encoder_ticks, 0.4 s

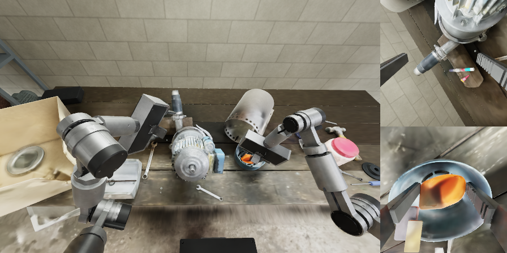R joints 154 -113 -94 -48 -7 109 -128, 474 -79 72, 9 3 -100, 53 85 8, 58. L joints -131 -80 111 -125 -31 113 86, 522 282 276, 58 -33 -74, -55 52 -66, 92. Camera 204 208 701, 59 -2 -81, -1 -100 2
3806,759,984,1498,1965,3289,587,58,559,1136,3314,621,1696,3338,3026,92

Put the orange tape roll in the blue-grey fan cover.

3781,761,979,1510,1964,3254,585,17,559,1136,3314,621,1696,3338,3026,92
